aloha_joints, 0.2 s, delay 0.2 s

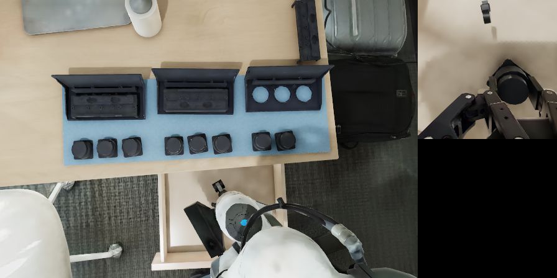R joints 20 67 -2 -123 -7 191 101, 403 137 -193, 1 0 -100, 96 28 1, 40. Camera 525 199 793, 6 -6 -100, -24 -97 4
[0.346, 1.169, -0.043, -2.140, -0.127, 3.333, 1.764, 0.45]

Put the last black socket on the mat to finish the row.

[0.191, 0.665, -0.036, -2.529, -0.232, 3.214, 1.656, 0.00]
